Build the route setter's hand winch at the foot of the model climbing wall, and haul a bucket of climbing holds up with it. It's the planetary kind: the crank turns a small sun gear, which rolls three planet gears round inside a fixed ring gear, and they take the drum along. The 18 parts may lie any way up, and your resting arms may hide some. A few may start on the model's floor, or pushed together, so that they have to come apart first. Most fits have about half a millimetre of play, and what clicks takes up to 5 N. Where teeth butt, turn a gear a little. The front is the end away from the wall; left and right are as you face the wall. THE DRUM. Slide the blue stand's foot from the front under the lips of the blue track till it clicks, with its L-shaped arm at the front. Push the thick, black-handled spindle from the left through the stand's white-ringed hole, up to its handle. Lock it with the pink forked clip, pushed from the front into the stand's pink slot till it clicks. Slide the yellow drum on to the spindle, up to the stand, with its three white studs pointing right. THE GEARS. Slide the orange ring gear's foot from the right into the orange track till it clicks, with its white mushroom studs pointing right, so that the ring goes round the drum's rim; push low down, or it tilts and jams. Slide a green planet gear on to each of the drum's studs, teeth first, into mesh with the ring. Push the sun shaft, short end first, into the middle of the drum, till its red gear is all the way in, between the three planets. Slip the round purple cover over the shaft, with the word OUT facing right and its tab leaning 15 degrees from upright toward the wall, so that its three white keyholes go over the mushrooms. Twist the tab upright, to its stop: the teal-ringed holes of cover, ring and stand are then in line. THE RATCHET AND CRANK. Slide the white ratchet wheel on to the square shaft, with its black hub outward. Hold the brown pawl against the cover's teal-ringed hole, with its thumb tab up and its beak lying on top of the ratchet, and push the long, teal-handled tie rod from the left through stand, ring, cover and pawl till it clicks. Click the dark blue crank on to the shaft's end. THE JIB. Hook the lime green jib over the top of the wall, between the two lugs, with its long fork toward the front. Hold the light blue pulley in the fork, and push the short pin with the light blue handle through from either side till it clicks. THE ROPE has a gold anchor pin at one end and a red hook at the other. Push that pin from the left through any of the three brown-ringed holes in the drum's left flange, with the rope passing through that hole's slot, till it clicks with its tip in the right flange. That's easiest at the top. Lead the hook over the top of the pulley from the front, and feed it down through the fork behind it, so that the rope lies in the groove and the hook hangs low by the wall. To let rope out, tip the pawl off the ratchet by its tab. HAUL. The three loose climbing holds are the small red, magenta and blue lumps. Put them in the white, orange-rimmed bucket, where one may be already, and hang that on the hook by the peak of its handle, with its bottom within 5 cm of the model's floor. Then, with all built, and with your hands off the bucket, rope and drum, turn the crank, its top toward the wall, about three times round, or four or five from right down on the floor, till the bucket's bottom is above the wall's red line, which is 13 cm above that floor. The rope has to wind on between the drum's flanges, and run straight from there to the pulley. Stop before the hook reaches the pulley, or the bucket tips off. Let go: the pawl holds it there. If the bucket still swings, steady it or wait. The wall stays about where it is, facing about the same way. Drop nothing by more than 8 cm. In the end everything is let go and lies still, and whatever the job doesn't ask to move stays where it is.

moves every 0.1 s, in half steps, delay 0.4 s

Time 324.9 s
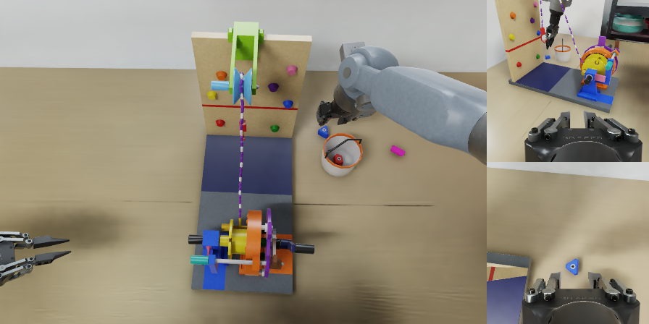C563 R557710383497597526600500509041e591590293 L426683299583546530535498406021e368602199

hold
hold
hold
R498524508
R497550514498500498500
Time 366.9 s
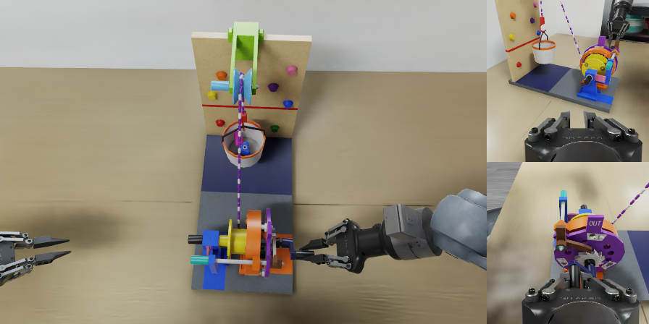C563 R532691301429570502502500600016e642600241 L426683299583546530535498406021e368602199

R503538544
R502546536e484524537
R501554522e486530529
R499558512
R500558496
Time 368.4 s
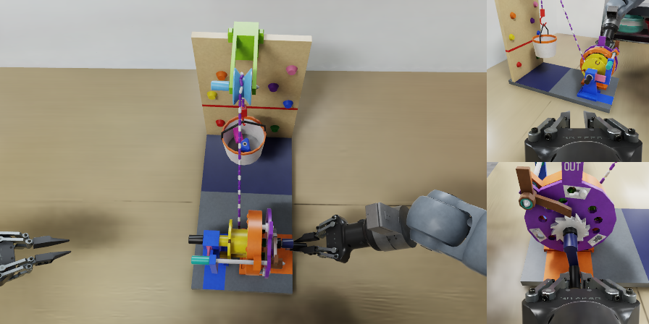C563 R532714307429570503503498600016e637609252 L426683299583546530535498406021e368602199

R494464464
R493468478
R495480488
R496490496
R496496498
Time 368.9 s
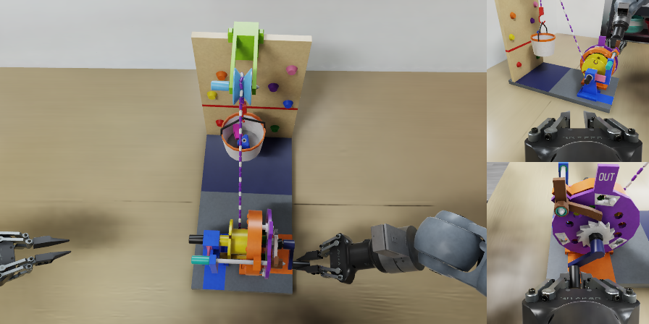C563 R533710297429571503503499600016e641607243 L426683299583546530535498406021e368602199

R496496498
R496496498
R496496498
R496496498
hold
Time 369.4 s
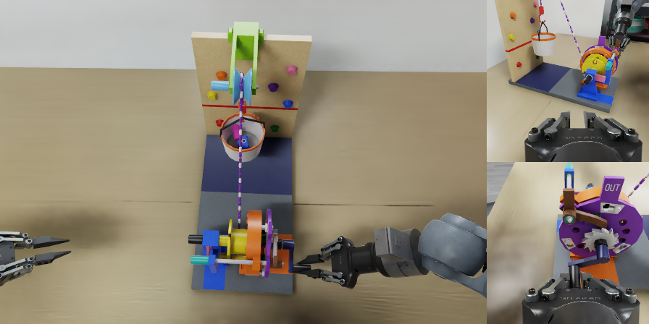C563 R533707295429571503503499600016e642606240 L426683299583546530535498406021e368602199

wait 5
R498488496
R496476494
R496460498
R498450502
R499448514
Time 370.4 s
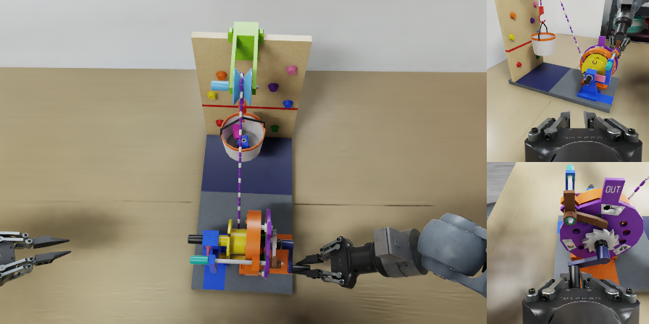C563 R532706294429571503503499600016e642606240 L426683299583546530535498406021e368602199

R500450526
R500458538
R501466548
R503480556
R502488562e490510531
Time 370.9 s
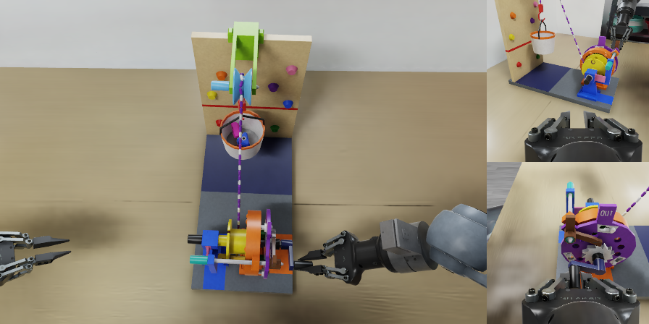C563 R532696295429571502503500600016e643604236 L426683299583546530535498406021e368602199

R504502562e488514535
R505516558
R505530552
R505540544
R506550532
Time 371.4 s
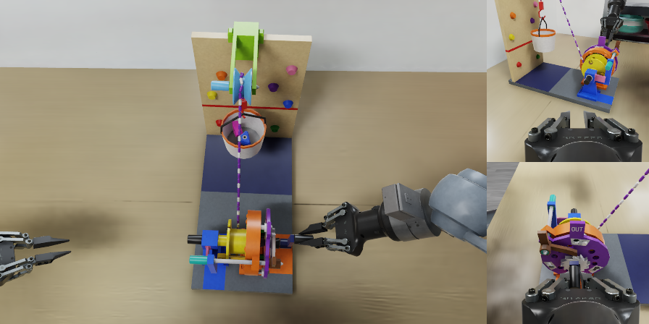C563 R532690306429570502502499600016e641604242 L426683299583546530535498406021e368602199

R505556524
R503560510
R504560500e493530510
R503558484e498532500
R501552476
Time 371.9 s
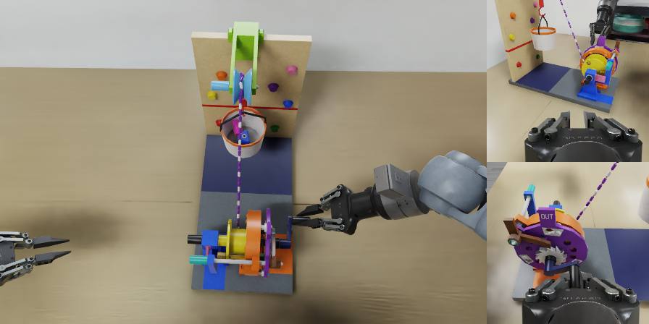C563 R532697317429570503502499600016e638607251 L426683299583546530535498406021e368602199

R502542464
R502534460
R502522472
R500512474
R501508476
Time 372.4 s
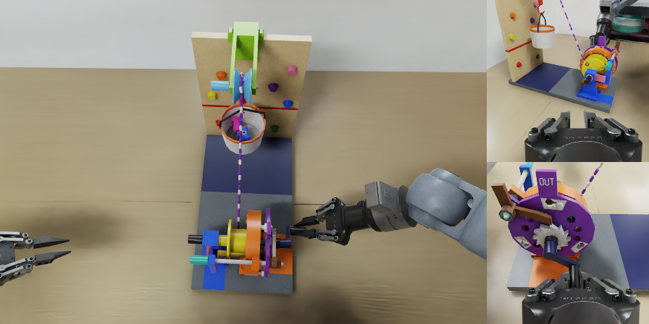C563 R532710314429570503503499600016e637612253 L426683299583546530535498406021e368602199

R502508472
R501504478
R501504482
R501502486
R501502488
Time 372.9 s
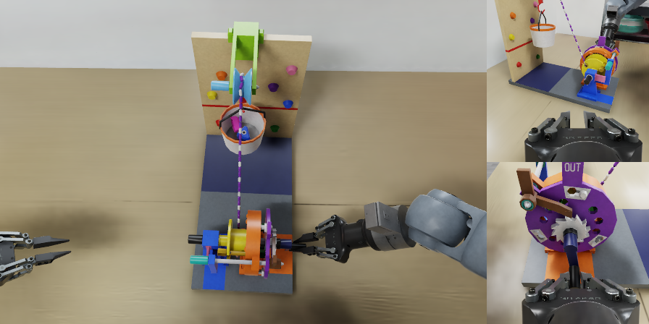C563 R532714307429570503503499600016e638613250 L426683299583546530535498406021e368602199

R501502488
R503500488
R503502490e505508486
R502504496e503508490
R502504498
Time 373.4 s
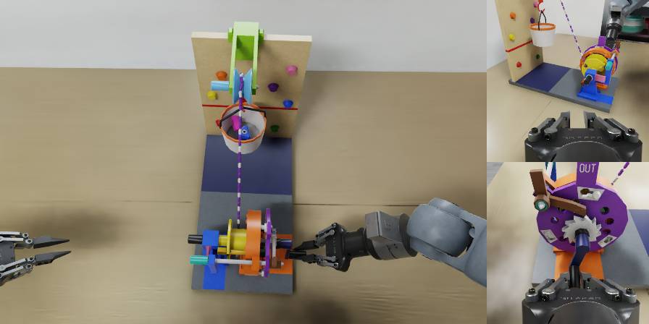C563 R532713303429570502503499600016e639613247 L426683299583546530535498406021e368602199

R502504498
R502504498
R502504500
R502504500
R502504500
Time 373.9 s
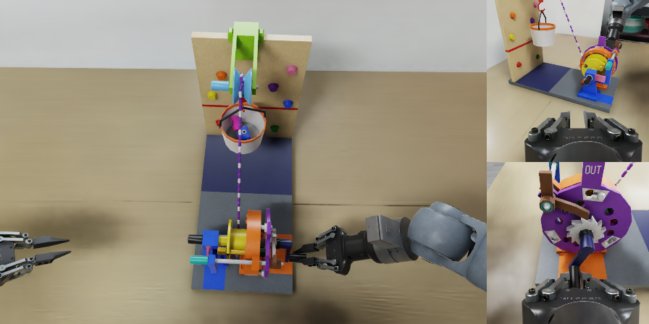C563 R531713302429570503503499600016e640613245 L426683299583546530535498406021e368602199

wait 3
R502502500500500498525
R502502498500500500525
R500498500500500500521
R498496502500500500507
R498494504
R498494504
R498496502
hold
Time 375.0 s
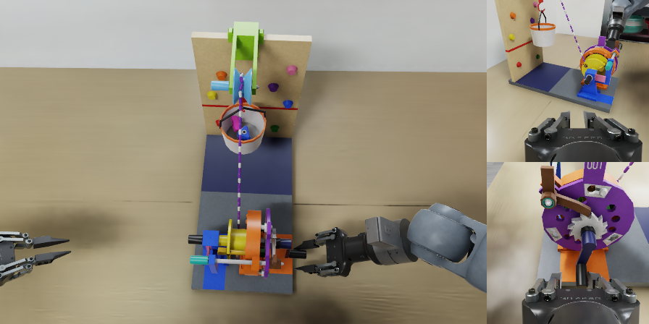C563 R532714301430571502503500600040e640613245 L426683299583546530535498406021e368602199

R514484499
R528470500
R540460502
R542456501
R550448501
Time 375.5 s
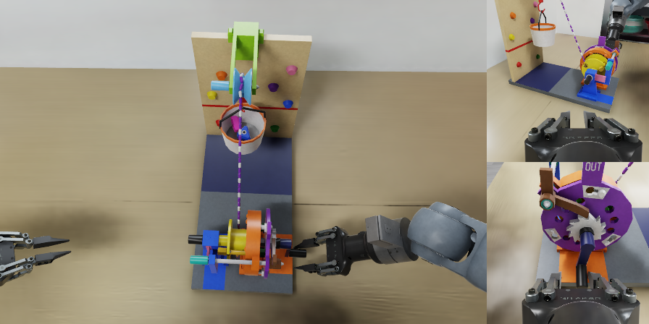C563 R532713301430571502503500600040e640613244 L426683299583546530535498406021e368602199

R554442501
R532464504
R508488502
hold
hold
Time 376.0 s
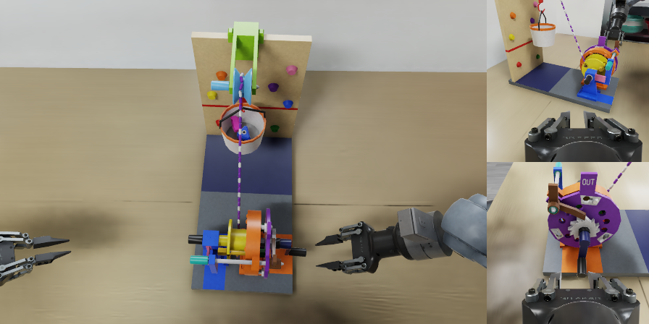C563 R544702301430571502502500600040e644609235 L426683299583546530535498406021e368602199

hold
hold
hold
hold
hold
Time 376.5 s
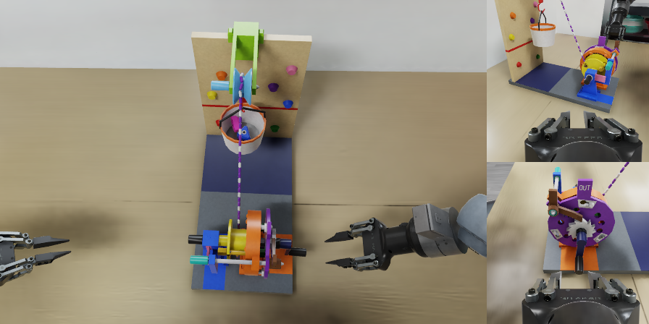C563 R546699301430571502503499600040e644607231 L426683299583546530535498406021e368602199

hold
hold
hold
hold
hold
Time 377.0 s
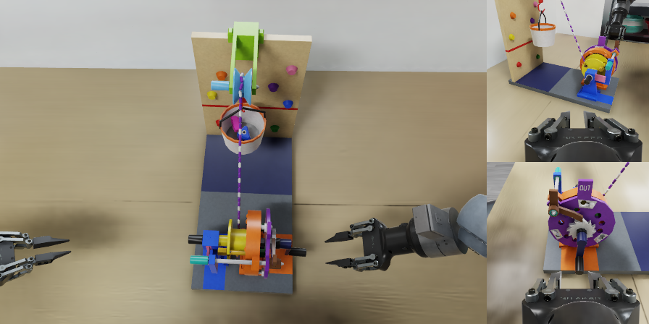C563 R546699301430571502503499600040e644607231 L426683299583546530535498406021e368602199

hold
hold
hold
hold
hold
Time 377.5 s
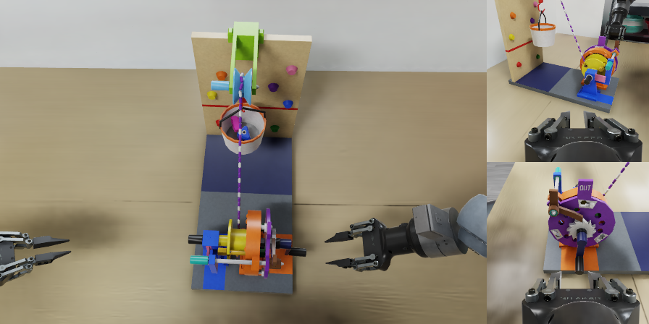C563 R546699301430571502503499600040e644607231 L426683299583546530535498406021e368602199

done
